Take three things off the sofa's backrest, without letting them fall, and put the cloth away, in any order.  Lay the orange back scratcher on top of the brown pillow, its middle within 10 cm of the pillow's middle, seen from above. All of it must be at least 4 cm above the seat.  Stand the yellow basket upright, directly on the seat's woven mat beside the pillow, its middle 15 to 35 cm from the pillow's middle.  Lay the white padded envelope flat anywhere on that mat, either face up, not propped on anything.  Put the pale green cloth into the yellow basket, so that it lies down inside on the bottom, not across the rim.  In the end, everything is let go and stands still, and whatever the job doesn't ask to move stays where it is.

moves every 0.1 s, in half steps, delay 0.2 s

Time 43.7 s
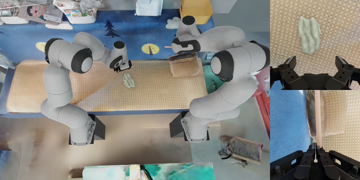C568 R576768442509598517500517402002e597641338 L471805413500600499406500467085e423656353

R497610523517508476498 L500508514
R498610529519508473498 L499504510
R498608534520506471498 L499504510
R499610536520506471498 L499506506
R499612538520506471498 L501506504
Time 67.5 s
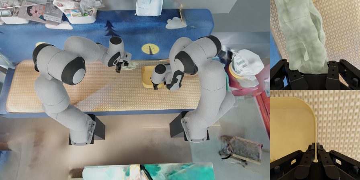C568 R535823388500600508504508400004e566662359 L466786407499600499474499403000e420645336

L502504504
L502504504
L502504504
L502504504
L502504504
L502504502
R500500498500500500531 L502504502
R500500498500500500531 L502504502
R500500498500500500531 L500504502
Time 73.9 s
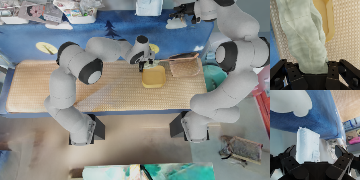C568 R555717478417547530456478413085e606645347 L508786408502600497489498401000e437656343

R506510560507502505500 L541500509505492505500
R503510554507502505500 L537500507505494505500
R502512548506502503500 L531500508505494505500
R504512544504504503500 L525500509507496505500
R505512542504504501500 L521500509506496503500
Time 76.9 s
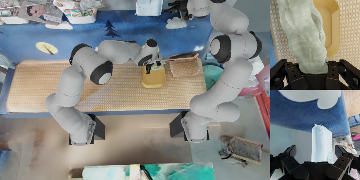C568 R547725495416543533455478413085e606656364 L520797408499600498496498400000e446666348

R461508513 L511596509
R465506511 L509592511
R463506509 L509594511
R459506507 L509594511
R461506507 L511584511
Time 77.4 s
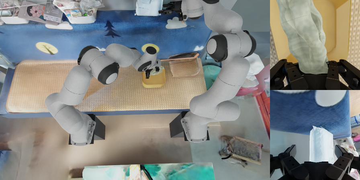C568 R539728497416543532456478413085e604660367 L520815408498600498496498400000e452676353

R467504506 L511572511
R475502507 L511560511
R485500508 L511550511503498496500
R493498507 L509544511503498496500
R497496506500500502460 L509530511503498496540
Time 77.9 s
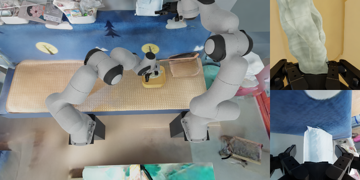C568 R533730497416543532456479413085e602661368 L520830408498600497496497400000e456687356

R497496506500500502460 L509518511504498498540
R497496504500500502460 L509506511504498498540
R497498504498500502460 L507500509504498498540
R496498502498500502460 L507498507504498498540
R498500502498500502460 L505500505504498498540
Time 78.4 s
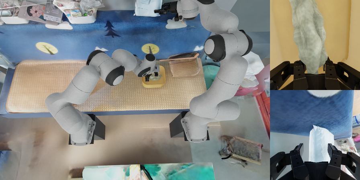C568 R533730498416543533456479413050e602661369 L520835408498600498496498400033e457691357

R500500502498500502460 L503500506504500498528
R502500502498500502460 L501502504502500498517
hold
hold
hold
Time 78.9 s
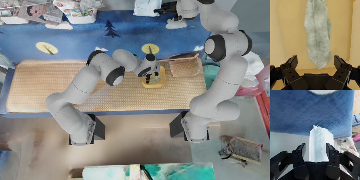C568 R532730498415542532456478413045e602661369 L521834409500600499497499400080e457691357

hold
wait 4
R503486479 L500468498
R505472459 L500438498
R505464445 L498420498
R505452427 L493398495
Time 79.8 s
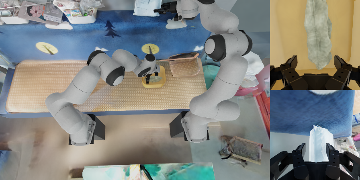C568 R532729498415542532456478413045e602661369 L521834409500600500497500400080e457690357

R503442411 L484384488
R499440401 L480384482
R498448404 L467386476
R496456410500498498460 L454390470494500503500
R498466420500498498460 L447398467494500503500
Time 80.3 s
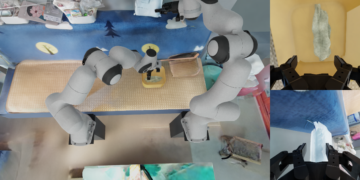C568 R533723492415542533456478413042e603656363 L523819412501600502497502400080e454681354

R498476438500498500460 L432406460494500503500
R498484450500500500460 L422412458494502503500
R499488460 L417420454494502501500
R498488466 L411424453494504501500
R498488468500500502463 L415428453494504501500
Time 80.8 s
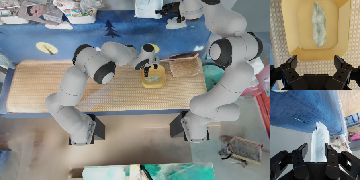C568 R533720485416543532456478413038e602650356 L515804410500600502498502400080e447668349

R498486470500500502464 L424434455494504499500
R498486472502498502464 L438444458494504499500
R499490476502498500465 L448452460496504499500
R500494484 L457460463
R501500494 L465464466
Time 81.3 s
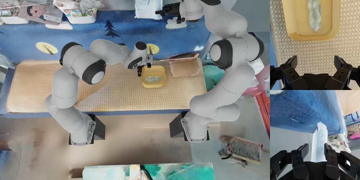C568 R533719482415542532456477414035e602649354 L502794406499600501498501400080e438657344

L470468472
R501504506 L475470475
R499504508 L475472477
R499502508 L477474479496502497500
R497502508 L477474479496502497500
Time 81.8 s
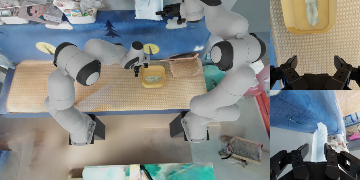C568 R533718480415543532456478413036e601647351 L497791404499600501498501400080e434653340

R497502508 L481476478496502497500
R497502508 L485478478496502497500
R497502508 L491480479496502497500
R497500508 L493482481496502497500
R497498508 L495484480496502497500
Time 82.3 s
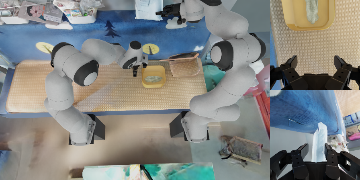C568 R533718480415543532456478413036e601648352 L495789403498600501498501400080e432651339

R497498506 L496486482496502497500
R499498504 L496486482496502497500
L496488486
L497492492
L498498496
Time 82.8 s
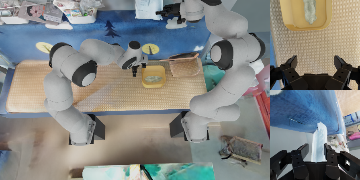C568 R533718481415542532456478413035e602648353 L494788402500600500497500400080e431650338

hold
L502504500
L502504502
L504504501
L504504503
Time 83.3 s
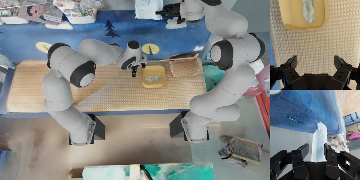C568 R533718481415542532456478413035e601648352 L493787401500600500497500400080e430649337

L504504503
L502504504
L502502504
L502504504
R498498470 L476496499
R492496440 L447488493
R491494418 L428484489
R490492394 L407474482
R492488380 L396464477
R494486376 L396460475
R494490374 L394458473
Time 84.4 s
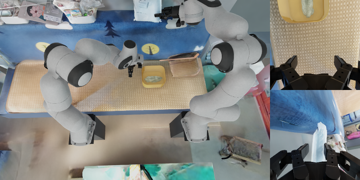C568 R531718474414541531457477413035e600645347 L485787400499600498497498400080e427647336

R494494374 L394460473
R492500376 L396462473
R486508379496504499490 L398464473
R480514380492504499490 L398464473
R477518384492504499490 L400464475506500497500
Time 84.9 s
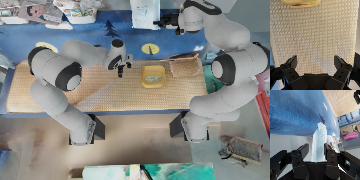C568 R527716456414541531457477413035e596639331 L467782397499600497497497400080e417642328

R470526391490504499490 L400464475
R466530395486504500490 L398464473
R465536404484504500490 L400464473
R461544414482506500490 L399464471
R456548423478508501490 L397464471
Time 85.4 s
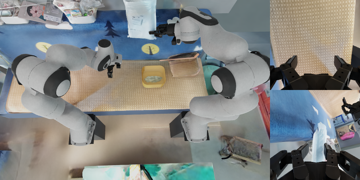C568 R520719438414541529458472414035e593637319 L450777395499600498497498400080e409638318

R455552431476510499490 L399464471
R450556438474510499490 L397464471
R447560446474510499490 L395464471
R446564455474510501490 L395466471504502501500
R443570461472510502490 L395466471504502501500
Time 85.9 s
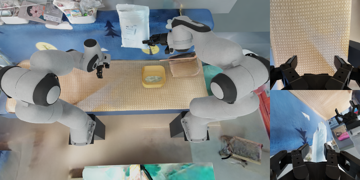C568 R509727426413542525458462418035e591637317 L433773391501600497498497400080e401636307

R441576463470510502490 L395466471506504503500
R441578467470510502490 L397468471506504503500
R438574470470508502490 L397468471506504503500
R432572473470508502490 L397468471506502503500
R432568477470508504490 L399470471506502503500
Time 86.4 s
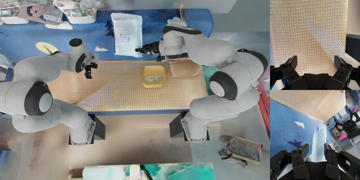C568 R498738417412543521457449425035e589638322 L415768388501600497498497400080e395637296

R430568477470508504490 L399470471506502501500
R428568475470508504490 L399472471504504501500
R430568475472508502490 L402472472504504503500
R428568475474508501490 L402472472504502503500
R428570473474506501490 L402472472504502503500
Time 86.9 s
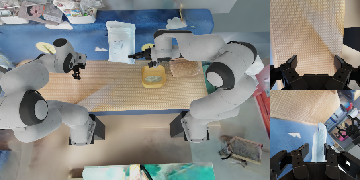C568 R485749410411543517457436436034e587641334 L397763385502600497498497400080e392639285

R428568473476506503490 L404472474504502503500
R428570473476506503490 L402472474504502503500
R428572473476506503490 L400470477504502503500
R430570473476504501490 L400470479505502505500
R428570473478504501490 L398468479505502505500
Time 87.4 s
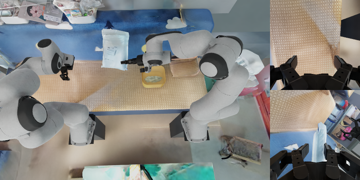C568 R472760404410542513458425448034e582648347 L381759381502600497498497400080e392641278

R428570473478504501490 L398468479503502506500
R428568473478506501490 L400470479503502506500
R428570473478506501490 L405472480503502506500
R428570473478506501490 L409474482503502506500
R430570475478504503490 L415478481
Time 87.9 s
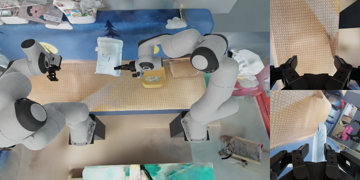C568 R459771397409541508459417461034e576657358 L363754378502600499498499400080e393642274

R428570473478504503490 L439484484
R428570473476504503490 L460492489499502506500
R428568473476506503490 L477498491499502506500
R426566473474506501490 L485500494497502506500e485506490
R426566471474506501490 L485500494497502506500e485506490
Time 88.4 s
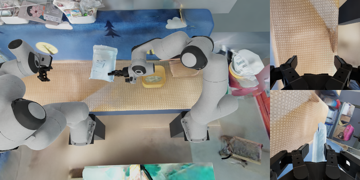C568 R447782391408539504462412473034e568669366 L353751377503600500498500400080e393643273

R426562473474506501490 L487500494499502506500
R424564472472506502490 L492498499
R424564472472506502490
R426564473472506502490 L502496502
R431572479476506501490 L504496501
